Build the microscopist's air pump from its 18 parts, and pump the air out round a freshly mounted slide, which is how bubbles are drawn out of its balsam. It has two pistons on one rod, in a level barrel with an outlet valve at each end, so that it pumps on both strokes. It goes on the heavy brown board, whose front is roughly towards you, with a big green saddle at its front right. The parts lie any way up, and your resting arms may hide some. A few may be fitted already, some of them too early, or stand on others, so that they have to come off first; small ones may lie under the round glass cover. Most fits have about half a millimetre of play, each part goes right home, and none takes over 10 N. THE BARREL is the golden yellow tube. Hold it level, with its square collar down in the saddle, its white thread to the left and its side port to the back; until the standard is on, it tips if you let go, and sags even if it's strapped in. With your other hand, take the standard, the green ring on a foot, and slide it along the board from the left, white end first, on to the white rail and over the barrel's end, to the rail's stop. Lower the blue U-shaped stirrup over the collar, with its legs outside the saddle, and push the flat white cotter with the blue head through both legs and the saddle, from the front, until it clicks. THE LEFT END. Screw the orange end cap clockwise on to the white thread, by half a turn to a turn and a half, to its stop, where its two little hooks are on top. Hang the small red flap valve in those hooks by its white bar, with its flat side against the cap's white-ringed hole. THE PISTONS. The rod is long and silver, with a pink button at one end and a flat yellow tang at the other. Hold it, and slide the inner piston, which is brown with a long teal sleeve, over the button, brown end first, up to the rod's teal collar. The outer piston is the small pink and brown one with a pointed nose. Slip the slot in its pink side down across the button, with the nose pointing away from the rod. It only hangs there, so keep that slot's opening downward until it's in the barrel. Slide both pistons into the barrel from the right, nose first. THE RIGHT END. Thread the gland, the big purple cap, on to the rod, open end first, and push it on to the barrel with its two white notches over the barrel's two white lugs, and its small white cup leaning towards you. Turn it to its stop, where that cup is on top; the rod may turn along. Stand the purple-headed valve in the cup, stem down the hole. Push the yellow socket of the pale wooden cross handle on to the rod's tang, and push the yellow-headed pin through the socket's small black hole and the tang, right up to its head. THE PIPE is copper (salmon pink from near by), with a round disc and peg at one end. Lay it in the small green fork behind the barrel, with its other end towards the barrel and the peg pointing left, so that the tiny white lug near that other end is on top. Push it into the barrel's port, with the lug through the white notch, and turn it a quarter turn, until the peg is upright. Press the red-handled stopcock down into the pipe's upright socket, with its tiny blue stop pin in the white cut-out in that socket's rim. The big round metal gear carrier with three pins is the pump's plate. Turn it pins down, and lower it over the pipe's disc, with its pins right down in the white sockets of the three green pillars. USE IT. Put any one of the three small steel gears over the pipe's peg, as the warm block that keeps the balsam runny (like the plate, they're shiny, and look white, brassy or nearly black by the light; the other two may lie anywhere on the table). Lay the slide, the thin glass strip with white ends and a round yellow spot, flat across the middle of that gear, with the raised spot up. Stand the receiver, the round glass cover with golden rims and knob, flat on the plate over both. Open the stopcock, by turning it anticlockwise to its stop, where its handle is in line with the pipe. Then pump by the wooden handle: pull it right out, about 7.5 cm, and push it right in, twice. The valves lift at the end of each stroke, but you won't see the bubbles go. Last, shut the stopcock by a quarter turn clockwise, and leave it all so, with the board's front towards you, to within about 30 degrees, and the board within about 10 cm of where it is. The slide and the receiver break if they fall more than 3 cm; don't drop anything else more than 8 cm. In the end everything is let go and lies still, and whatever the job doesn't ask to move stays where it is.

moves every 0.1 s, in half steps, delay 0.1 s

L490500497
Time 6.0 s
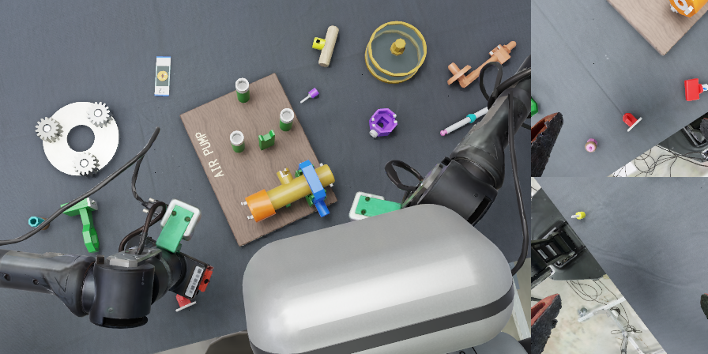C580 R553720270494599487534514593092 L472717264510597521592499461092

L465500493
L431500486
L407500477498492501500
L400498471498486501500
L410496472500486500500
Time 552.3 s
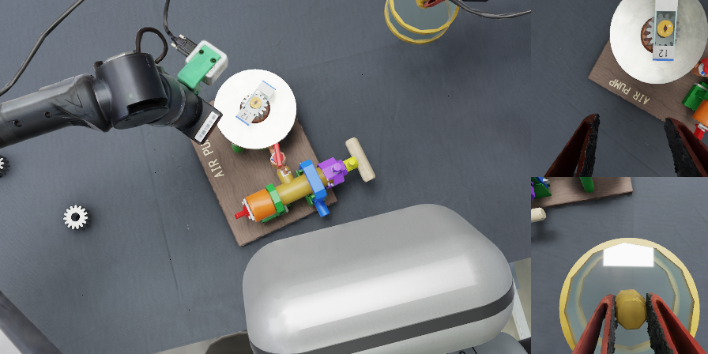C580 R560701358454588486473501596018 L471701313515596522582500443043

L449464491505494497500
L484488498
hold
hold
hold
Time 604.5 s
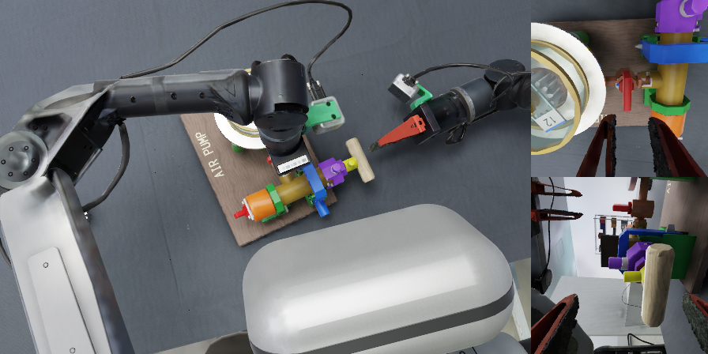C580 R548734309410501456499600506067 L508717305503600499538498408021

hold
hold
L485474496502500499540
L471452492501500498540
L462458496502498501540
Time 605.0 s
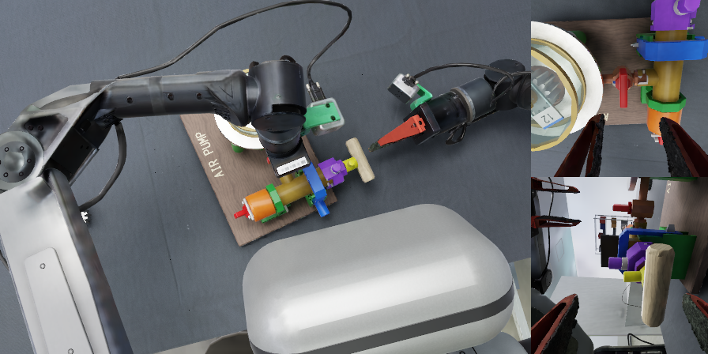C580 R548734309410501456499600506067 L507714303504600497538496407055

L463476500504498501535
L467490493502500501522
L468492489502500501508
L468494489
L469494492
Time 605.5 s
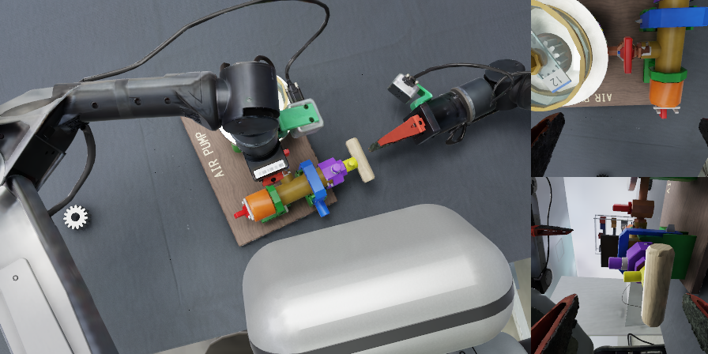C580 R548734309410501456499600506067 L499711301504600499538498408090

L471492492
L479494494
L482494497
L483494495
L481494495
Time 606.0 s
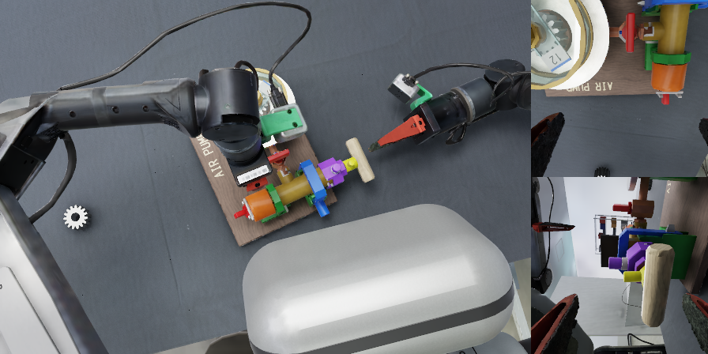C580 R548734309410501456499600506067 L494710300504600499539498408090

L481494495
L483494495
L486494496
L486494496
L488494497
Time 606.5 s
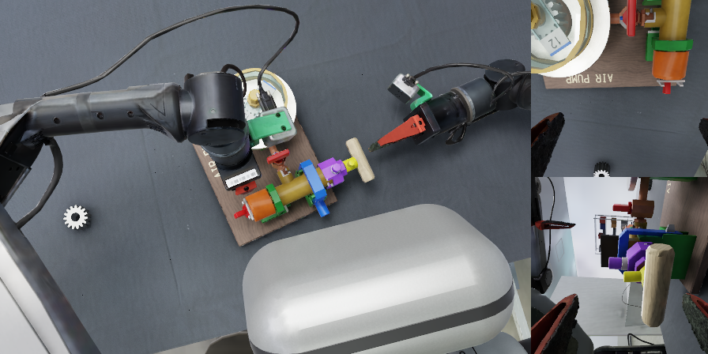C580 R548734309410501456499600506067 L491710298504600499539498408090

L488496497
L490496497
L490496497
L490496497
L490496497
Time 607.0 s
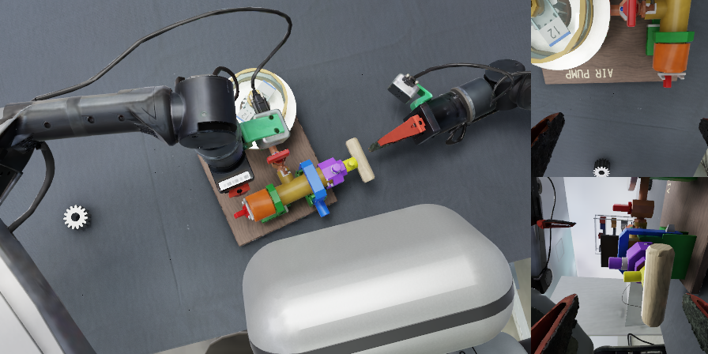C580 R548734309410501456499600506067 L489709297504600499539498408090

L492496498
L492494498
L492494498
L490496497
L490496497
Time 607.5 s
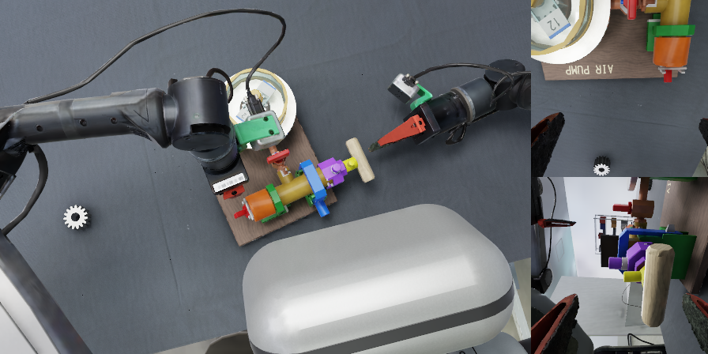C580 R548734309410501456499600506067 L487709297504600499539498408090

L490496497
L494496498
L498496499
hold
hold
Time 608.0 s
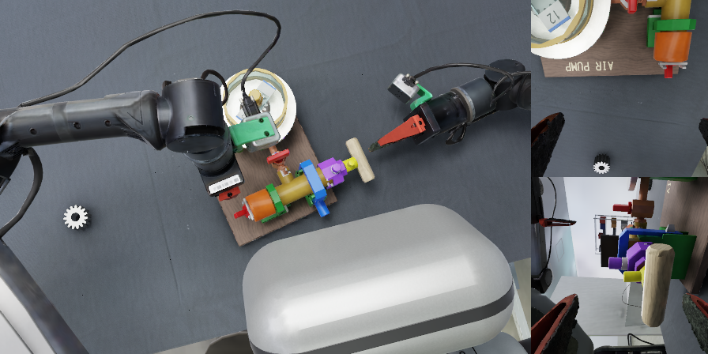C580 R548734309410501456499600506067 L486709296504600499539498408090

hold
hold
hold
hold
hold
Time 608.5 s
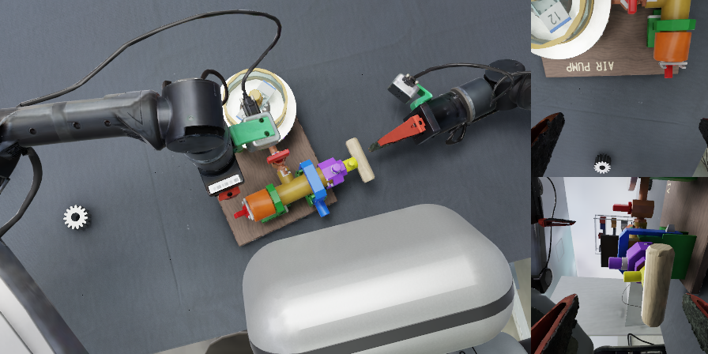C580 R548734309410501456499600506067 L486709296504600499538498408090

hold
hold
hold
hold
hold
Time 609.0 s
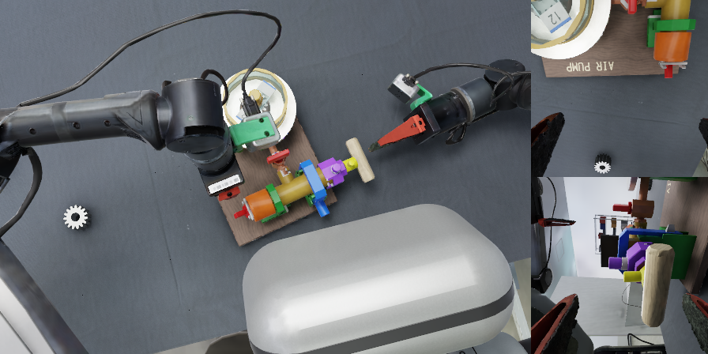C580 R548734309410501456499600506067 L486708296504600499538498408090

done
